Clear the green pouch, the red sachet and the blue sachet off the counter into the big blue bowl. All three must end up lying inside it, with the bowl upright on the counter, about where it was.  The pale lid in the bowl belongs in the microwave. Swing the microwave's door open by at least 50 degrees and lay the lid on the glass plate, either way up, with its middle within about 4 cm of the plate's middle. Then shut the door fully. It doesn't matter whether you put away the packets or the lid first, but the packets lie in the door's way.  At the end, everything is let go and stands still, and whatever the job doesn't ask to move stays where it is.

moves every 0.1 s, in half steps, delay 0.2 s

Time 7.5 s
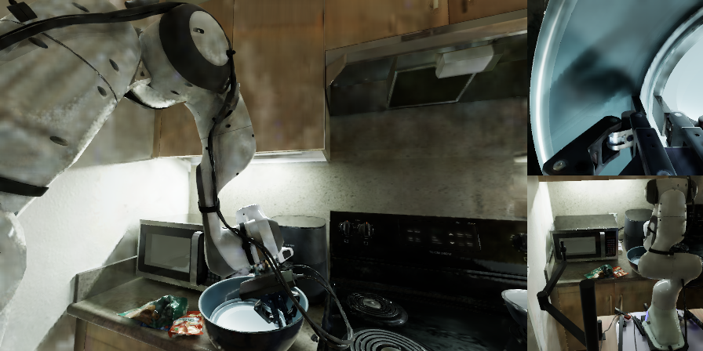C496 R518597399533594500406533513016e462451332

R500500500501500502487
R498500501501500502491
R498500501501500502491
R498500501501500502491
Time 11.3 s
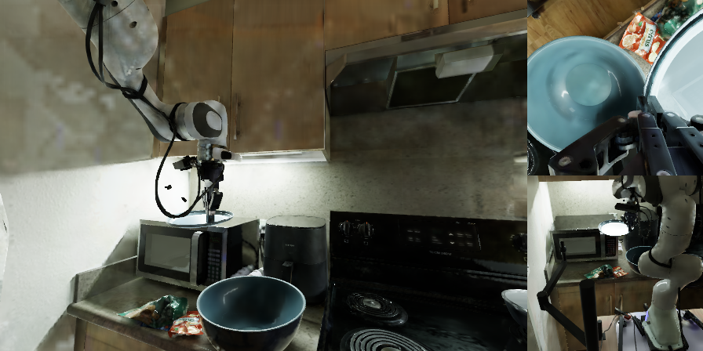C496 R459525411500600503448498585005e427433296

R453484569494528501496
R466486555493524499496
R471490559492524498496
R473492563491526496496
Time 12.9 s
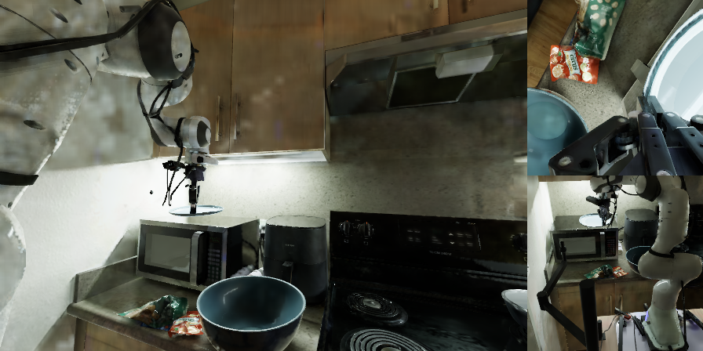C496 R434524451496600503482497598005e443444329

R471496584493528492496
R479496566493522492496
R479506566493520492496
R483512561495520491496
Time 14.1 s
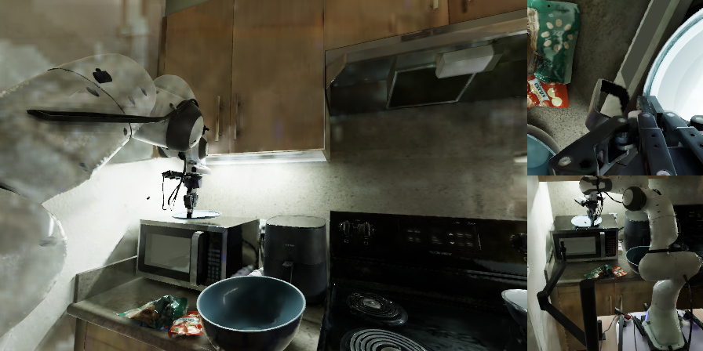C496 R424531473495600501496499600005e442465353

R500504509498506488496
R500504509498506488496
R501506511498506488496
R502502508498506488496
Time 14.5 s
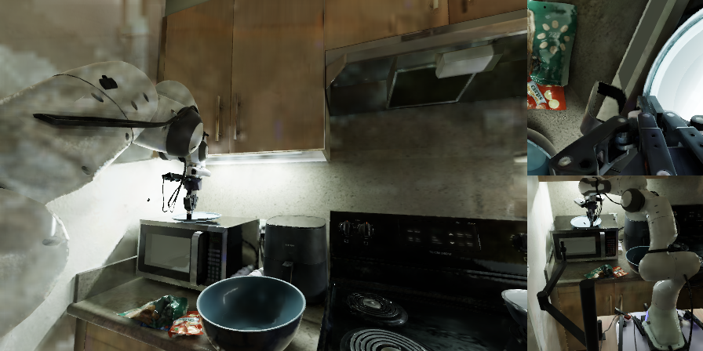C496 R423533474495600501496499600005e441467354

R504502503498506488496
R504500500496506488496
R505500497496506488496
R505500497496506488496
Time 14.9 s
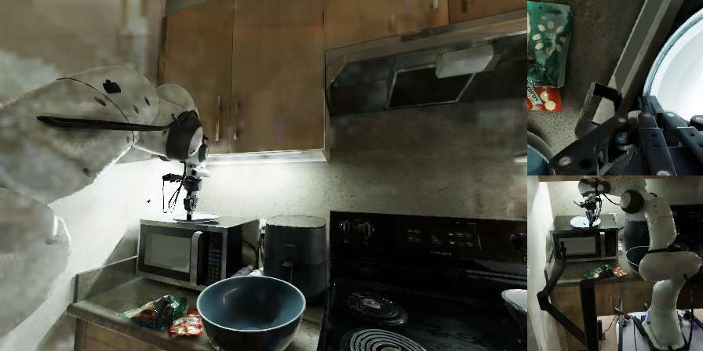C496 R423533475494600501497499600005e441468355

R505500497496506488496
R503502496496506488496
R503502496498504492496
R504502498
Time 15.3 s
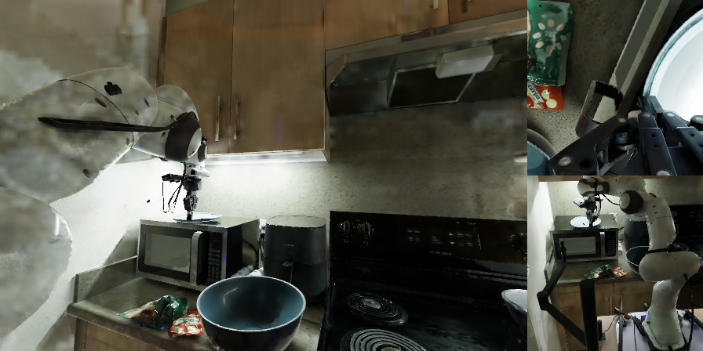C496 R423533475498600500498500600005e440469356

R504502498
R504502498
R504502498
hold
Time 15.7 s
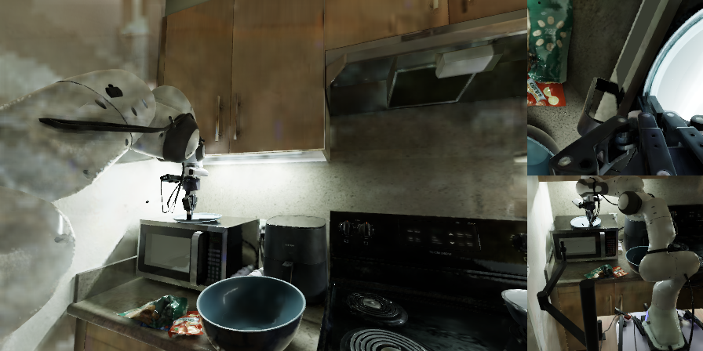C496 R423533475500600500499500600005e439469356

hold
R501502497500500500534
R501502497500500500534
R501502497500500500532
R497496499500500500524
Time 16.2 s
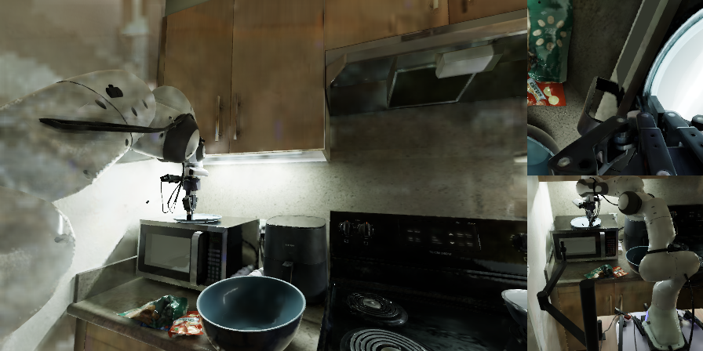C496 R424534475500600499499501600016e439469356

R497492499501500502515
R496490500501500502506
R496490500
R496490500
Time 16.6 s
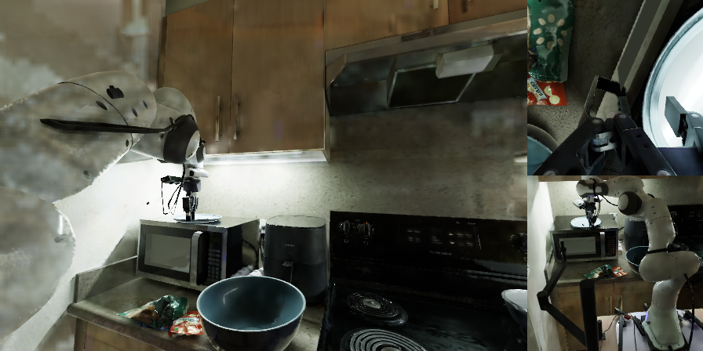C496 R424535475500600499500501600039e439470357

R497492499
R497494499
R497496499
hold
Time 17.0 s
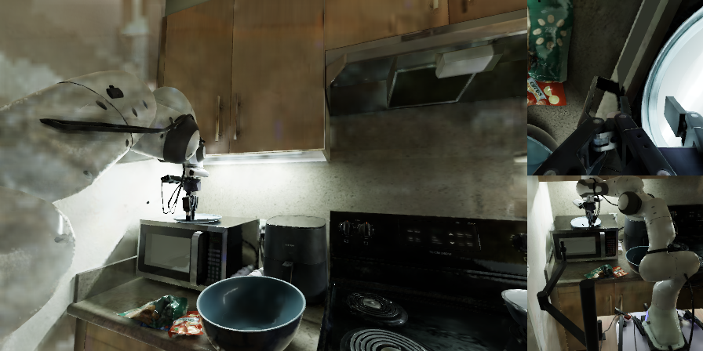C496 R424534475500600500499500600039e439469356

hold
R494468481499494498500
R490436465498490496500
R487440443496474493500
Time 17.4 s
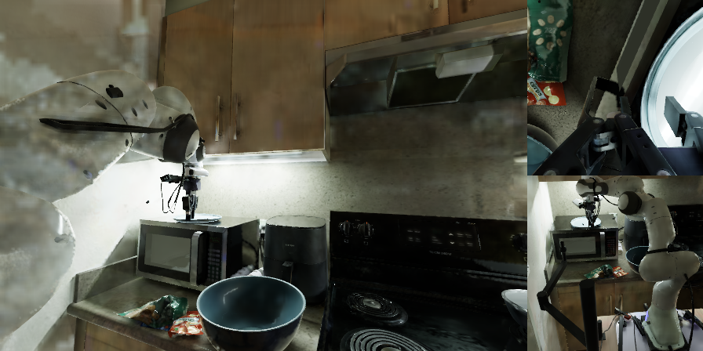C496 R423533475500600500499500600039e439468355

R486458428496460488500
R488488415494448485500
R492512406492444481500
R498522408496442480500
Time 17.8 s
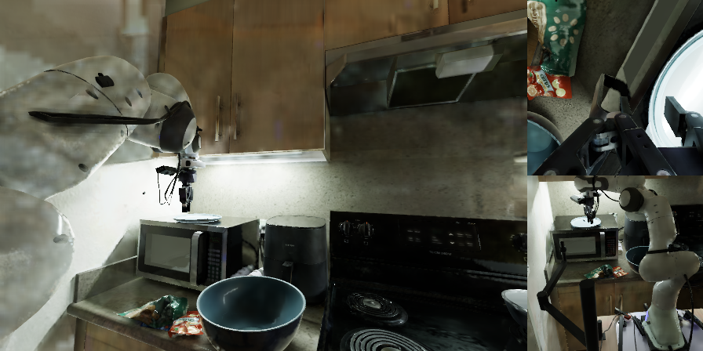C496 R419524466504600498482503598039e438461350

R501526410497442479500
R507528412499440478500
R511528415499440478500
R514534417499440478500
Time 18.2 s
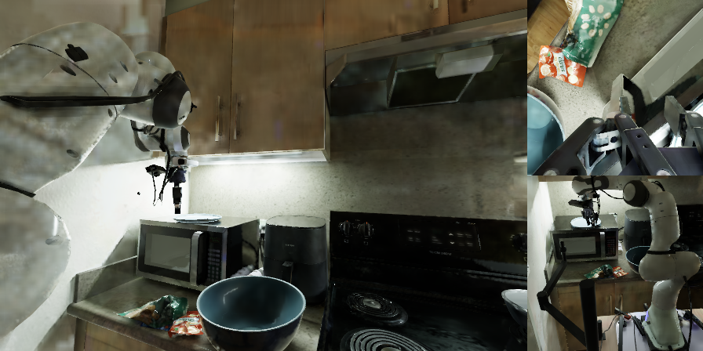C496 R416526456511599496460508591039e437453342

R516536421499440478500
R521542425500440479500
R524546430498438480500
R529552432498438480500
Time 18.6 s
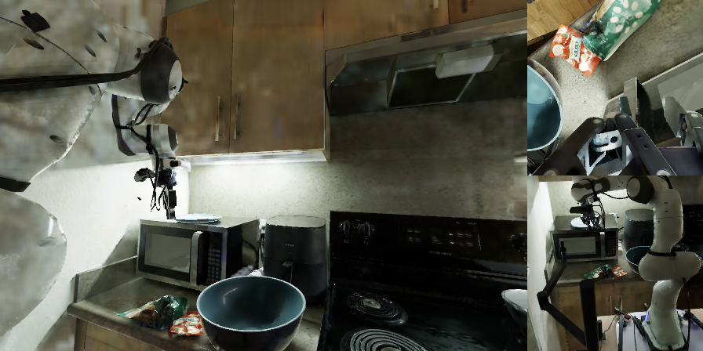C496 R415531445520598498438514577039e435446333

R531556435498438480500
R533560439498438480500
R532560442498438480500
R533560443499438482500
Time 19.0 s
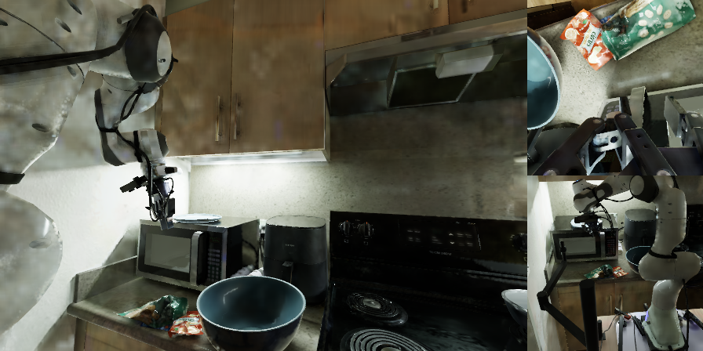C496 R417539436528596502421522557039e434441325

R531560444499438482500
R531560444499438482500
R530560443498438480500
R529558444498438480500
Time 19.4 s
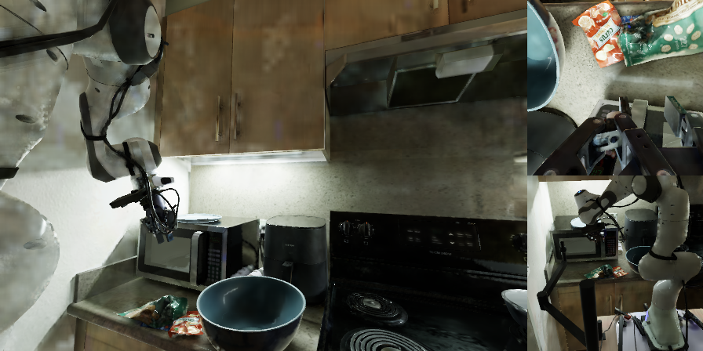C496 R420548429534594509410530532039e432438319

R527558445498438483500
R527556445498438483500
R527556445498438483500
R527556445498438483500
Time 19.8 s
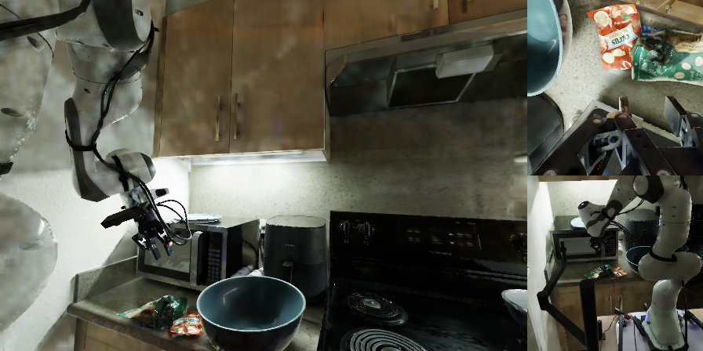C496 R423558421539591517408538506039e431437315

R525558445496438484500
R522558445496438484500
R521558446494440485500
R518558445495440487500
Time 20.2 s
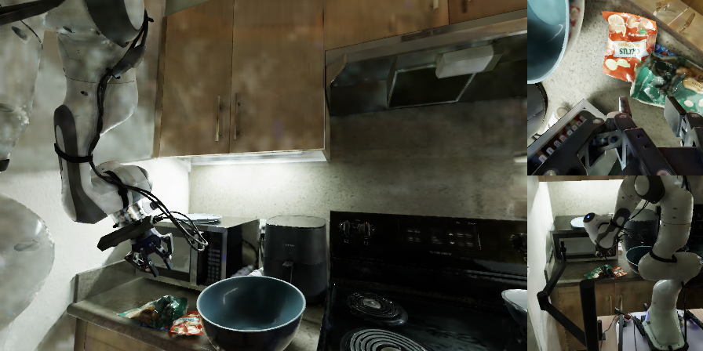C496 R427567414542587526414547480039e430436312

R515558444493440488500
R509542459496456493500
R505540459495462496500
R501538463495464496500
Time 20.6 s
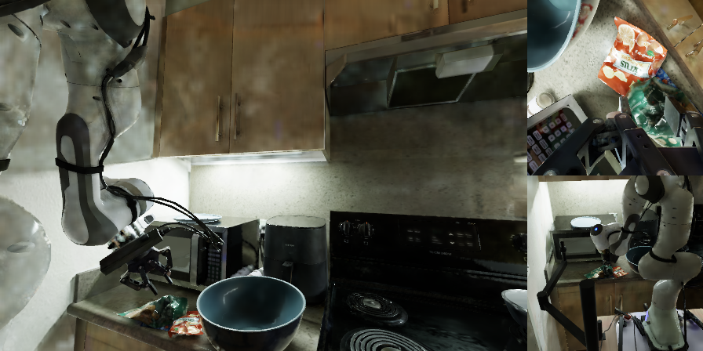C496 R430575407541584535427553457039e431436312

R499540464496464497500
R494536469496474500500
R494536472495478503500
R492534473495478503500
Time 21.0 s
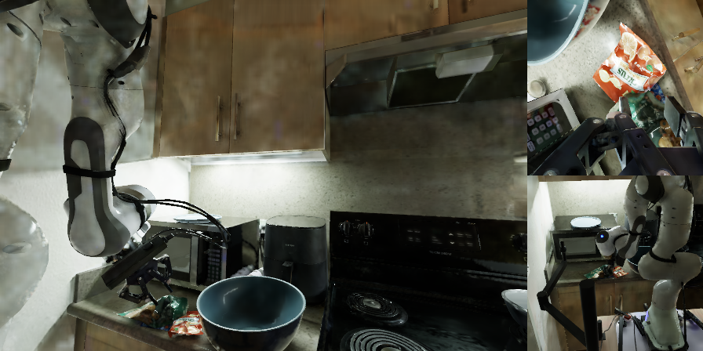C496 R432579403540582541439557445039e432436312

R493534474495478503500
R492534473494480506500
R492532473494482506500
R492532473494484506500
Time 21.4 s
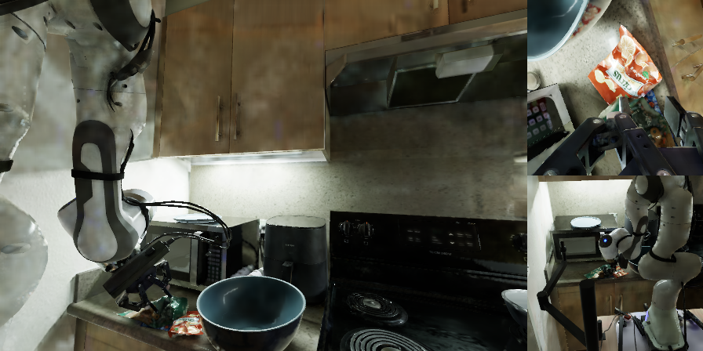C496 R433582402539581543445558440039e433436313

R492530473493484504500
R490528473494486506500
R490524478494490506500
R490520481495494507500
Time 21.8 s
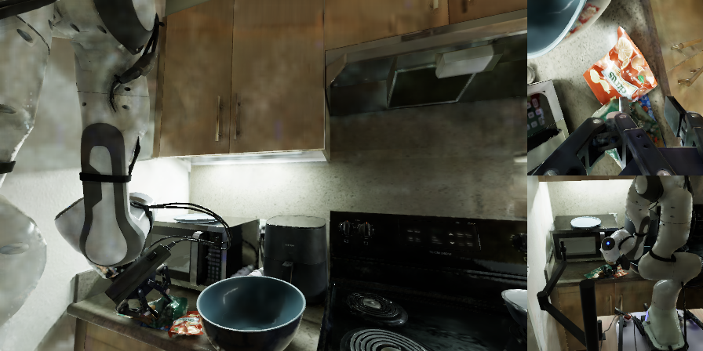C496 R433584400538581545450559436039e434436315

R490516482495494507500
R490516482495496507500
R490516482495496507500
R491514484495496507500
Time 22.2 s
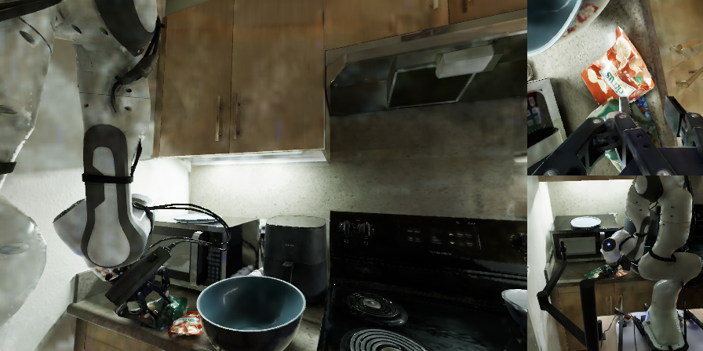C496 R433584400537581546451558436039e434437315

R494510489496498505500
R497504495
hold
hold
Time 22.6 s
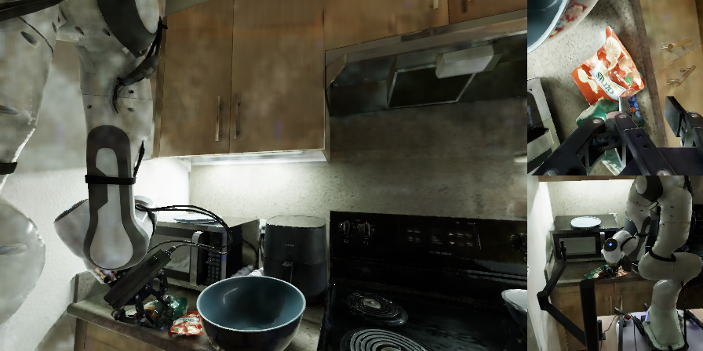C496 R432586398534583544450556434039e435437315

hold
hold
R512522514500498500500
R523546526500496500500
R524550528
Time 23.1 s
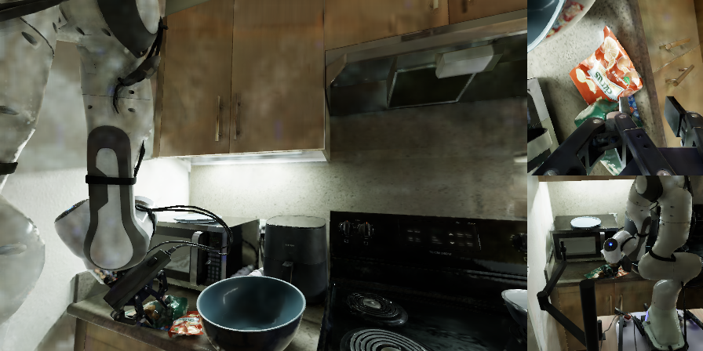C496 R432587398533583544451556433039e436438318

R526560536
R523560538502500499500
R517554541
R514548538
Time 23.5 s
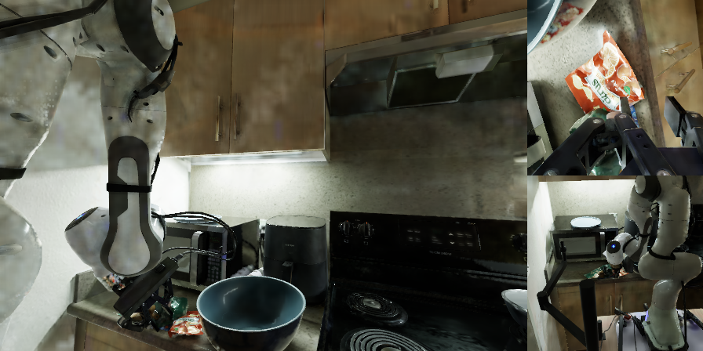C496 R436594400532584544452555432039e441441324

R512540535
R510534531
R509528529
R508524527
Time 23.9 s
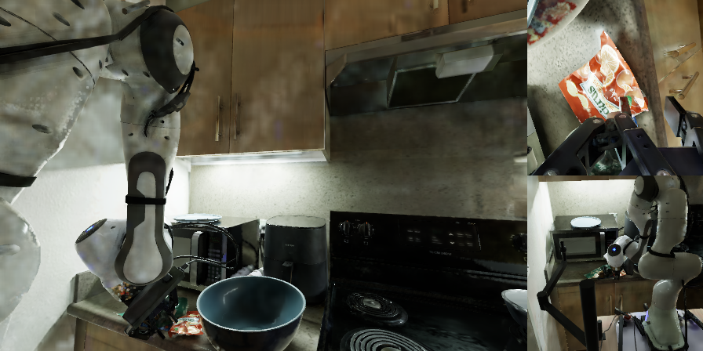C496 R438599403532584544452554431039e444444330

R508516523
R508516523
R510516522
R510514522
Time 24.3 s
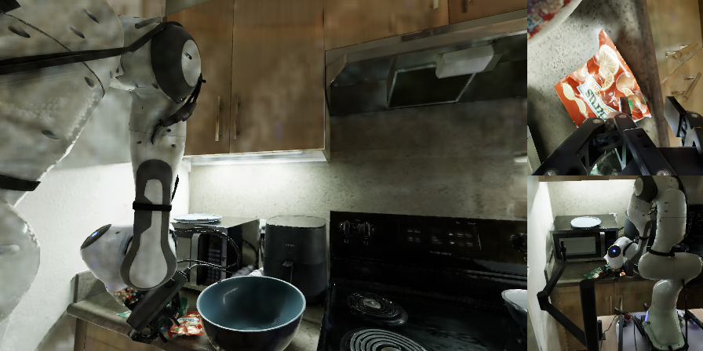C496 R438602404531584544451554431039e446447333

R506512519
R505508518
R504504516
R503502514
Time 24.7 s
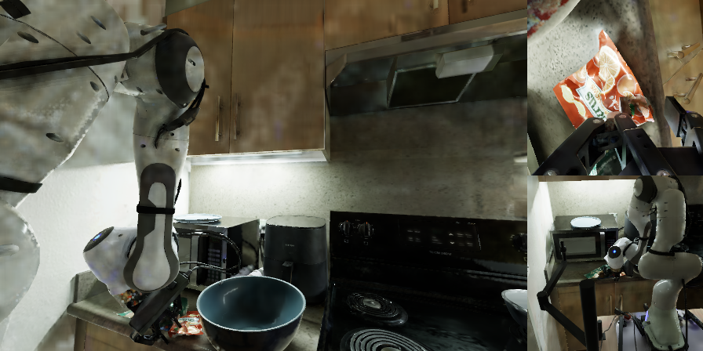C496 R439603405531584544451554431039e447448335

R505502513
R501502511
R498502508
R496500505
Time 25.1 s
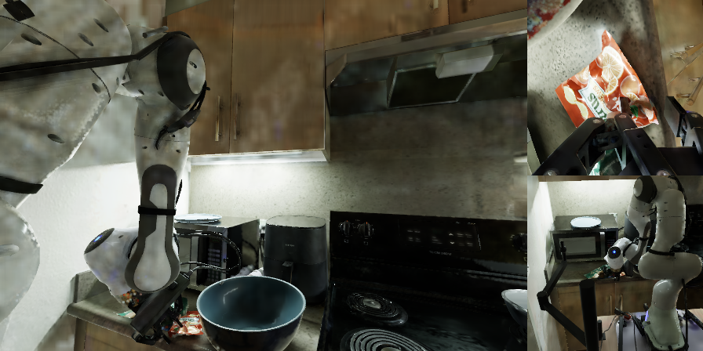C496 R440604406533583545451555432039e447449335

R495498503
R496498502
hold
hold
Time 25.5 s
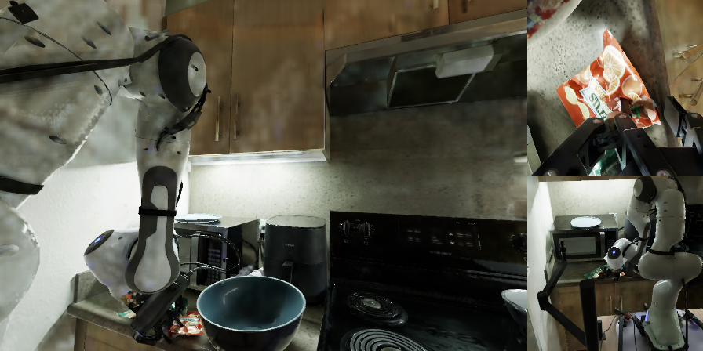C496 R440604407533583545451556433039e448449336

hold
R499498498500500500462
R499498498500500500462
R500498500500500500464
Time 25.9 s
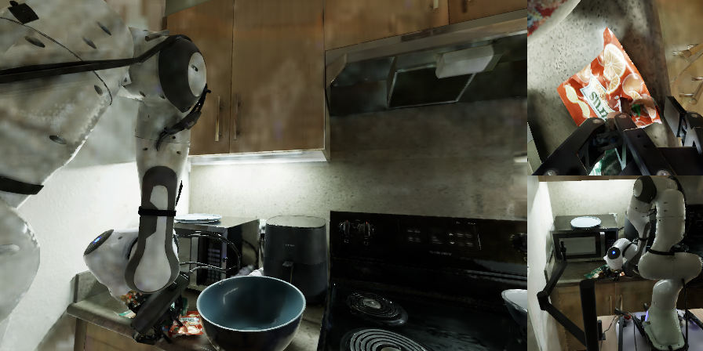C496 R440604407533583545452556433036e447449336

R500498500500500500473
R502500499500500500482
R503502494498500501488
R502502492498500501490
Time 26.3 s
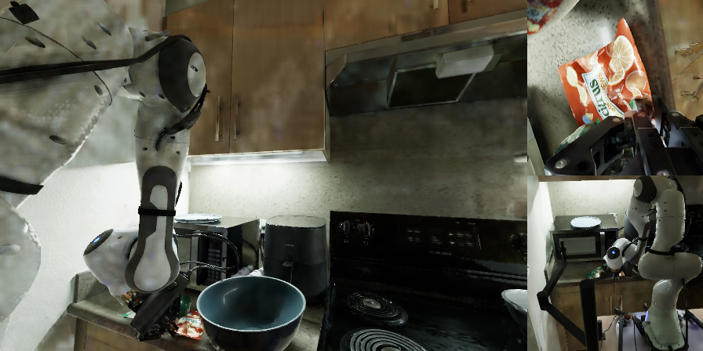C496 R439603408533583546452556433011e447449336

R502502492498500501490
R502502492498500501490
R502502492
R502502492
R502502492
R502502492
R480464472
R457428450
R442386438
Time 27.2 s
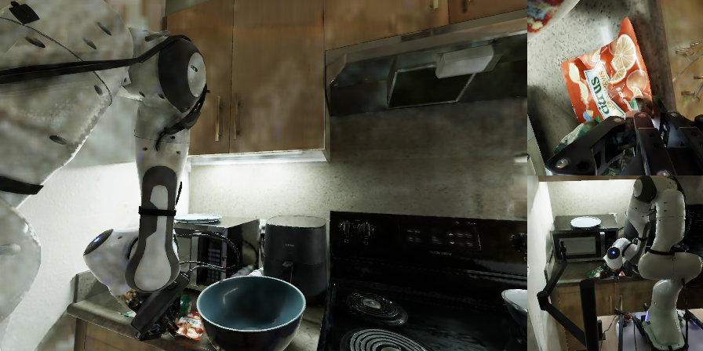C496 R439603408532583546452556433010e446447334

R435352440499502498491
R457372462
R478354480503504496492
R490344490500510500492
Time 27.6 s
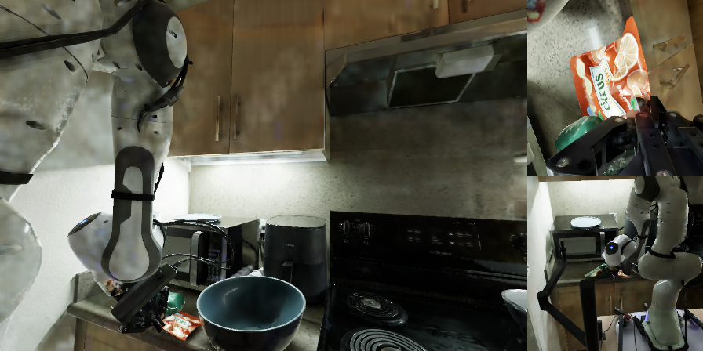C496 R430589398531586542447552433009e437439319

R502328499496514505492
R503358505501508502492e430476333
R505346504499510503492e448488324
R530346500497514506492
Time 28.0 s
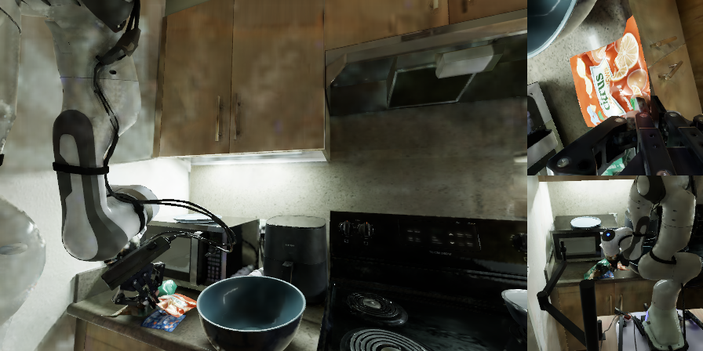C496 R430575397532588536441548435009e429434302

R557346496491518509492e499502348
R577378495491516509492
R582416492491512509492
R583448494490510507492
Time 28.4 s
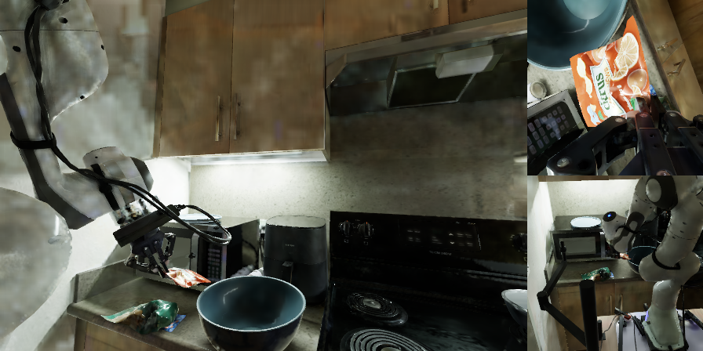C496 R438555398532590530432544442008e426433284

R557472496490506507492
R556480502490506507492
R563480507490506507492
R578478510490508507492
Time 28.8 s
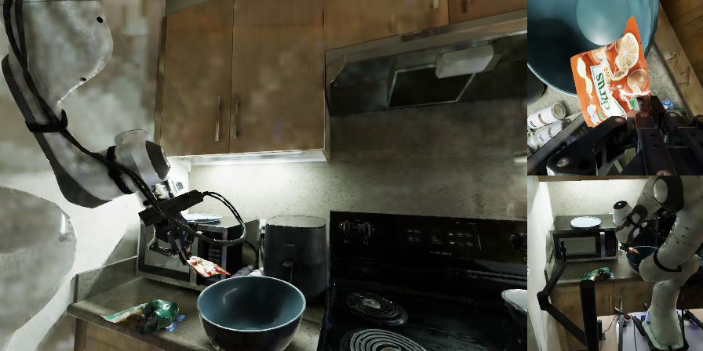C496 R452550395530592525425539446008e428433277

R565478515491504505492
R570486516491506505492
R573492517490506507492
R584498516489510508492
